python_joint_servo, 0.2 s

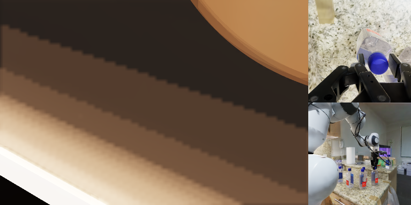R joints 19 21 -16 -100 6 120 -87, 643 53 170, 0 -1 -100, -100 1 0, 43. Camera -23 871 741, 40 -67 -63, -86 -51 0
arm.servo_j([0.326, 0.359, -0.272, -1.747, 0.099, 2.091, -1.523])
arm.gripper.move(0.043)

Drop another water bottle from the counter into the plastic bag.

arm.servo_j([0.323, 0.355, -0.268, -1.757, 0.112, 2.095, -1.530])
arm.gripper.move(0.003)
